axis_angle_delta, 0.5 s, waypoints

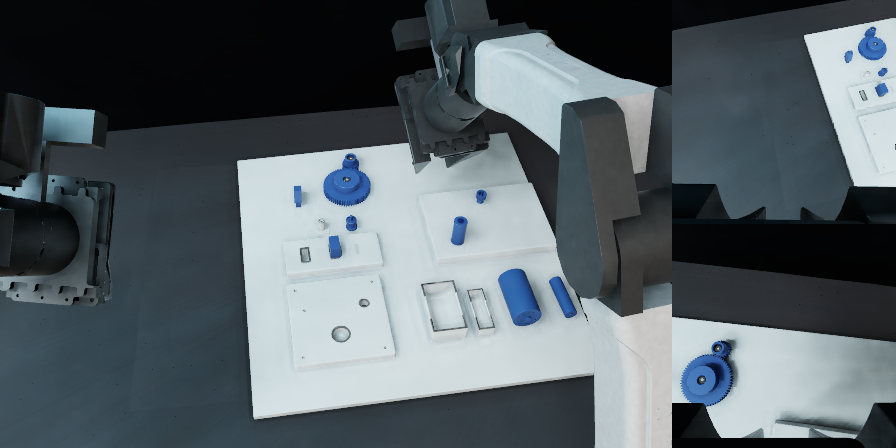R 502 -209 74, 55 8 -83, 11 -99 -2, 38. L 297 169 178, 59 -16 -79, -26 -97 0, 30. Camera -112 -3 708, 64 -9 -76, -15 -99 -2

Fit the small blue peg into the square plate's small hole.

right position: -2.8 -5.9 -0.7; rotation: -0.11 0.69 -0.72 11.1; gripper: 3.8
left position: 0.0 0.0 0.0; rotation: 0.58 0.60 -0.55 0.2; gripper: 3.0
